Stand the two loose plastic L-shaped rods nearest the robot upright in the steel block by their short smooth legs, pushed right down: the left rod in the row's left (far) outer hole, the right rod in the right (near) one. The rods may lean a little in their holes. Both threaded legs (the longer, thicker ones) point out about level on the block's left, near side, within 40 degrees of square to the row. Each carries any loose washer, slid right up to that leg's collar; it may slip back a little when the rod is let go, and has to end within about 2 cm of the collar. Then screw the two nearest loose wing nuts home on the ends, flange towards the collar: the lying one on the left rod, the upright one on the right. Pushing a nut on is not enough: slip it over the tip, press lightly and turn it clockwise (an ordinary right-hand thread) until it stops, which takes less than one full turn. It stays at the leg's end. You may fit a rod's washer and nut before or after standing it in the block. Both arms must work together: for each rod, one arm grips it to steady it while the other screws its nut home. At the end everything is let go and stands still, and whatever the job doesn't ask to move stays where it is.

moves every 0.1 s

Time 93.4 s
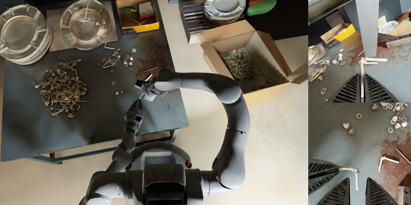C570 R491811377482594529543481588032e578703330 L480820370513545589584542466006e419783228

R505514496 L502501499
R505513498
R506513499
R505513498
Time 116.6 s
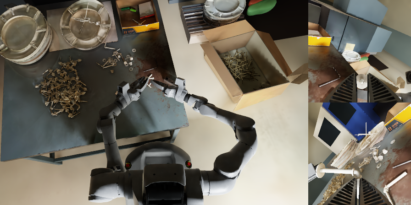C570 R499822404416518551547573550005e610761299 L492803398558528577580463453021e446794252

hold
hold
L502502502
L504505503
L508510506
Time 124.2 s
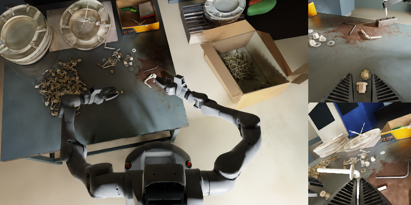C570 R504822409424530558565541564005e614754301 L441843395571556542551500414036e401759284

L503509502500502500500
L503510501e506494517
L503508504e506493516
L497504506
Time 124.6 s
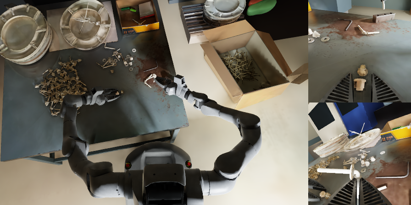C570 R504822409424530558565541564005e614754301 L443848394572557540549499413036e404758289

L497501505
L500500503
hold
L499500502501500500495
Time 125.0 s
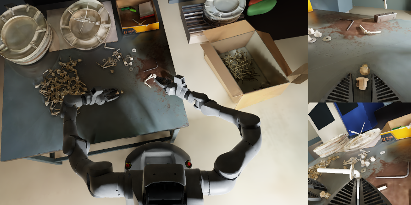C570 R504822409424530558565541564005e614754301 L442848394572556541550500413036e404758291

L499499502501500500495
L500499501500500500490
L500500500500500500490
L500500500500500500490
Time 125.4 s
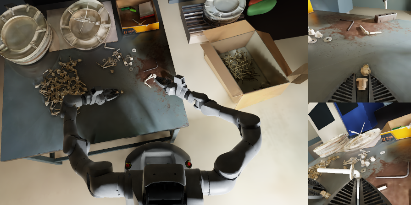C570 R504822409424530558565541564005e614754301 L442848395572556541550500413022e405757291

L500500500500500500490
L500500500500500500490
L500500500500500500495
L500500500500500500495
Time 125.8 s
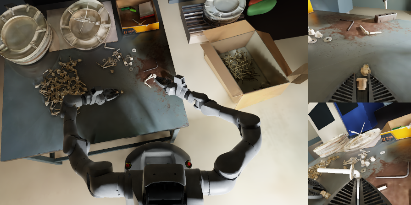C570 R504822409424530558565541564005e614754301 L442848395572556541550500413021e405757291

L500495500500500500495
L500490500500500500505
L502481500499499501500
L505474500497499502500e479486480
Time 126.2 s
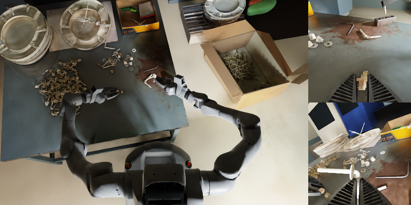C570 R504822409424530558565541564005e614754301 L444842396572557541549500413021e401756287

L514470497493499505500e477479482
L518468497491498508500
L529467497489497509500
L535469497487497510500
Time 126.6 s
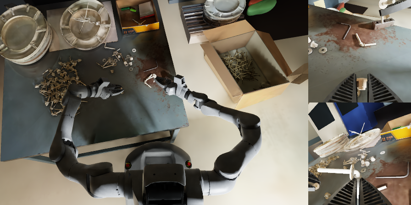C570 R504822409424530558565541564005e614754301 L454831394564569533552492415021e396748285

L539466499486497511500
L538463504487497512500
L540460506488497511500
L542457507488497510500
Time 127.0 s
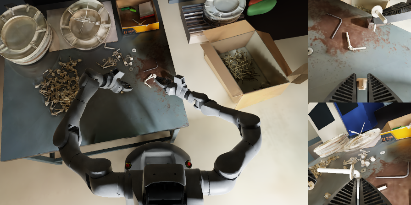C570 R504822409424530558565541564005e614754301 L468822392550585518558483420021e402739300

L542457508489497510500e537454556
L542457510489497510500e544440555
L532463513493497508500
L525469516497498504500
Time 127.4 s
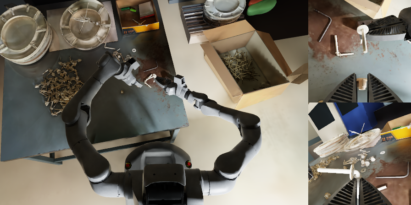C570 R504822409424530558565541564005e614754301 L483811393539592505562478425021e417721319

L516479514499498503500
L514488507499499502500
L510492507
L509497506499499501500
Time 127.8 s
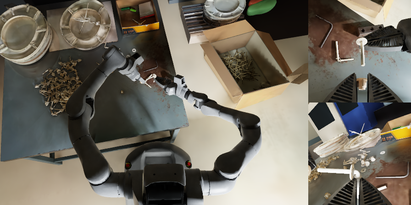C570 R504822409424530558565541564005e614754301 L487807396536593505564479426021e423713323

L508500504e514490506
L508499503
L507497506
L506499503
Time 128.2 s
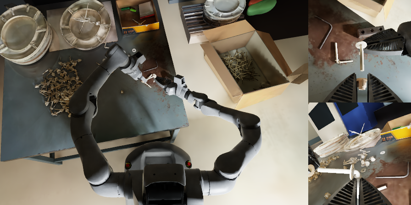C570 R504822409424530558565541564005e614754301 L489808397535593504565479427021e428711325

L505501502e508492503
L505502503e509490503
L503497507
L503497504
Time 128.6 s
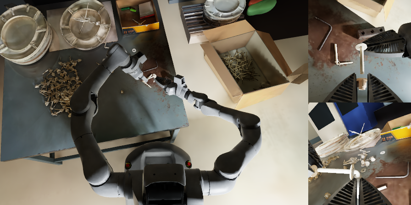C570 R504822409424530558565541564005e614754301 L490808398535594504565479427021e430708325

L502499501
L502499500
L502499500
L502499500
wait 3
L502500501
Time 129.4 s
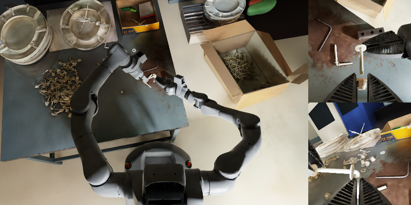C570 R504822409424530558565541564005e614754301 L491808399535593504565479427021e430708325

L503500502501499500500
L504501503
L504503501
L503504501e505493501
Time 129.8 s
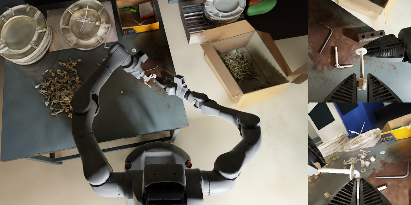C570 R504822409424530558565541564005e614754301 L492809399535593505565479427021e431708326

L503504502e506491501
L503498506
L505497505
L502500501
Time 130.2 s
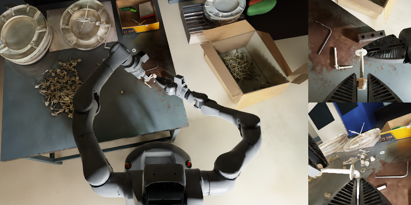C570 R504823409424530558565541564005e614754301 L493809400535593505565479427021e433707326

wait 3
L501500501
L502500501
L502501502
L503502503
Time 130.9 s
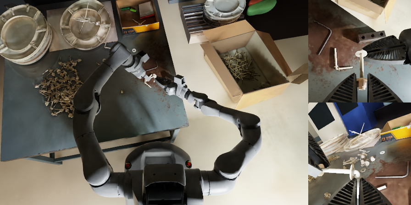C570 R504822409424530558565541564005e614754301 L494810401536593505565479427021e434706327

L503501503
L502501502e505492501
L501500501500500500520e503492500
R500498502 L500497502501500500520
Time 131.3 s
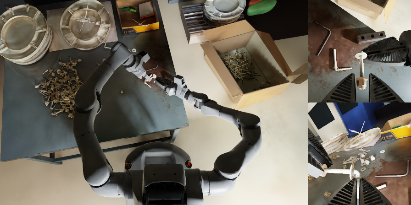C570 R504823409424531557565541564005e614754301 L495810401535593505565479427032e436705327

R500498502 L500499501501500500513
R501498502
R501499502
R501499501
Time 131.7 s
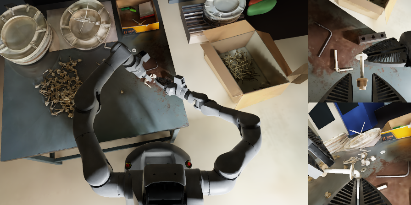C570 R504823409424530557565541564005e614754301 L495810402535593506565480427038e435705327

hold
L500500499499498496500
L500499500499497493500
L497501501499494489500
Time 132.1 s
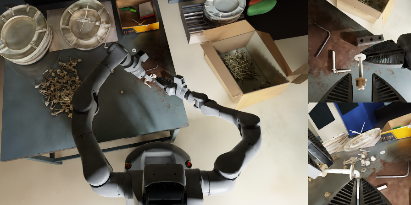C570 R504823409424530557565541564005e614754301 L496809402542590506566474429038e431707326

L497501500499492485500
L494504499499490484500e462517485
L493505499499489485500e464517483
L491503502499489486500
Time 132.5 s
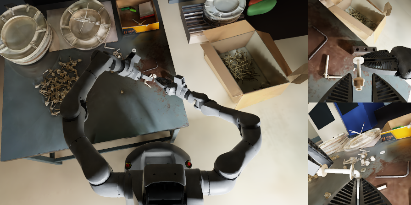C570 R504823409424530557565541564005e614754301 L496808401558580511567460437038e419712321

L493503500499489485500
L494505499499488486500
L493507498498487486500
L494507497498487487500
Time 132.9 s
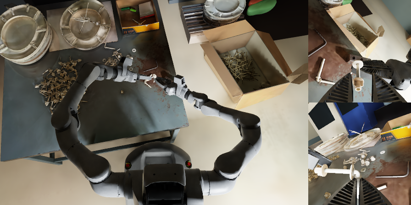C570 R504823409424530557565541564005e614754301 L495807402572566521566445449038e407721312

L494508497498487488500
L495507496498486488500
L494507496498486488500
L494508496498486488500
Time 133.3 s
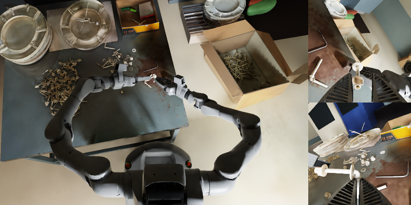C570 R504823409424530557565541564005e614754301 L494807401578551536562431463038e398730300

L495507497497485489500
L496507496497484490500
L496506496498484490500
L497507495498488492500
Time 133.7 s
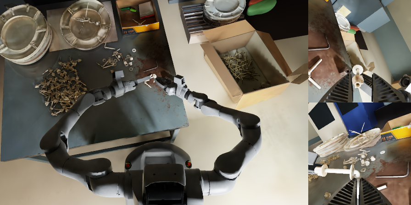C570 R504823409424530557565541564005e614754301 L494807401576540551557421478038e393735291

L497507496498491495500
L498503498499495498500e497508490
L499502499e499506494
L501506496
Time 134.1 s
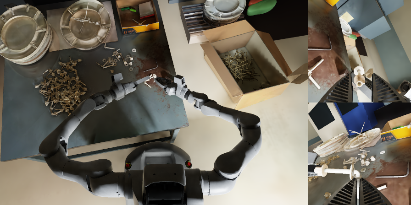C570 R504823409424530557565541564005e614754301 L493808401574538556555418482038e392737287

L501505497
L501503498
L501503498
L501502499
